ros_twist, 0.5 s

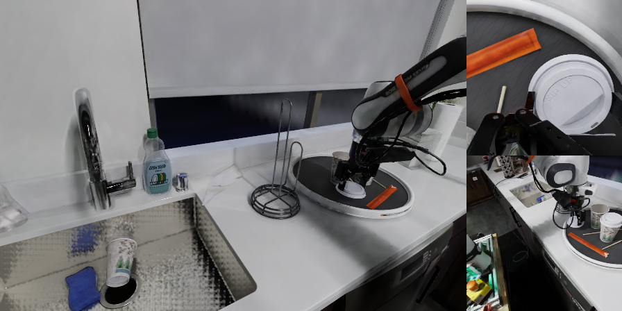R 583 -71 66, 2 2 -100, 12 99 2, 76. Camera 135 556 462, 84 -36 -41, -37 -93 4

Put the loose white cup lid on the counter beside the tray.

twist: {linear: {x: 0.000, y: -0.001, z: 0.002}, angular: {x: 0.00, y: 0.00, z: 0.00}}
gripper: {position: 0.063}
